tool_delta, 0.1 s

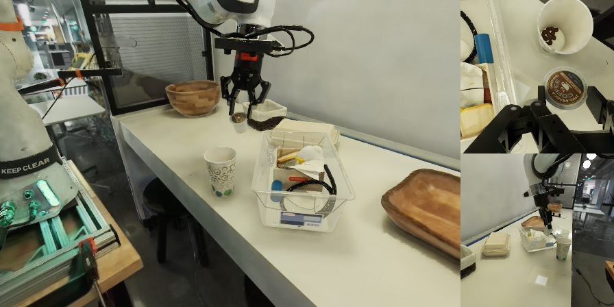R 17 210 651, -20 95 -25, -92 -9 38, 49. Camera 410, -2 46 89, 100 5 0

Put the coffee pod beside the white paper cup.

R501538520499518512488
